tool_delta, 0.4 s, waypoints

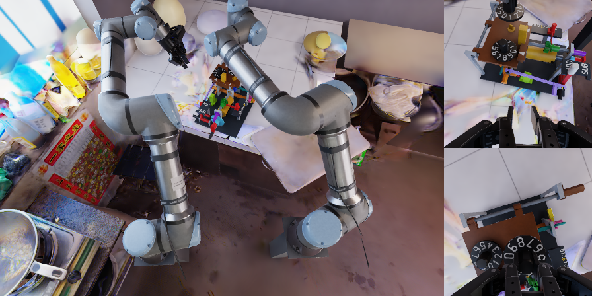R 45 835 875, 0 100 1, 75 1 -66, 23. L -193 835 903, 46 88 -10, -23 1 -97, 30. Camera 1068, -2 89 47, 100 2 0

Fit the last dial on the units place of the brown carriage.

R498499503499500500477 L500500500500500500499
